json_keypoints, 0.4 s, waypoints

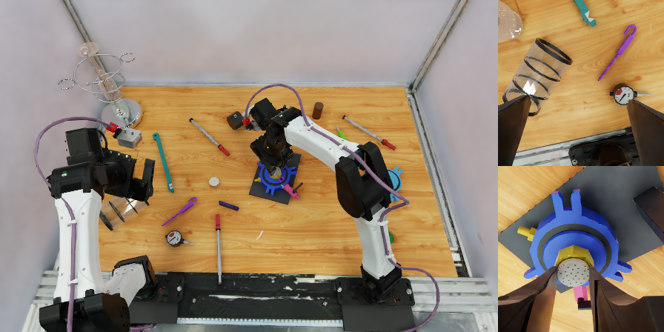R 349 -44 70, 18 16 -97, 63 -78 -1, 31. L 218 325 204, 55 -15 -82, -26 -97 1, 93. Camera -163 7 962, 50 3 -86, 2 -100 -2
{"right": {"points": [327.5, -63.3, 186.4, 333.0, -24.6, 70.1, 365.4, -64.4, 69.7]}, "left": {"points": [151.8, 343.2, 303.0, 203.3, 270.4, 204.8, 232.3, 379.8, 204.2]}}

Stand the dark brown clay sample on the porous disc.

{"right": {"points": [326.4, -60.7, 185.5, 322.2, -10.8, 69.0, 374.0, -74.5, 68.8]}, "left": {"points": [151.8, 342.9, 303.1, 203.3, 270.3, 204.7, 232.2, 379.7, 204.2]}}
